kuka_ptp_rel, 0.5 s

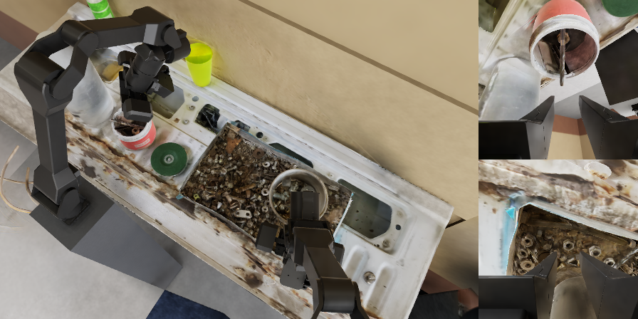R joints 33 103 42 -20 3 -167, 251 -159 49, 17 4 -98, -34 94 -2, 23. L joints 1 117 83 -84 -20 36, 264 375 157, -45 34 -82, -64 -76 4, 25. Camera 42 -146 914, 33 24 -91, 60 -80 0

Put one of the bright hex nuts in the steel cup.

R: PTP_REL {A1 -0.08, A2 0.70, A3 0.15, A4 0.59, A5 -0.36, A6 0.02}
R: GRIP(23.7)
L: GRIP(25.9)
